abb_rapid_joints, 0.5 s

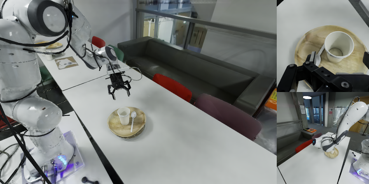R joints 28 12 -3 -128 -36 103 -29, 421 41 182, -16 -74 -65, -97 24 -3, 87. Camera 100 -527 747, 49 62 -62, 80 -61 2
MoveAbsJ [28.1,11.9,-2.5,-128.3,-36.4,103.2,-28.9], vmax, fine, tool0;
g_MoveTo 87.3;

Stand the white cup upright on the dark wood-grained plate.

MoveAbsJ [28.6,12.9,-2.4,-127.0,-34.5,101.0,-29.5], vmax, fine, tool0;
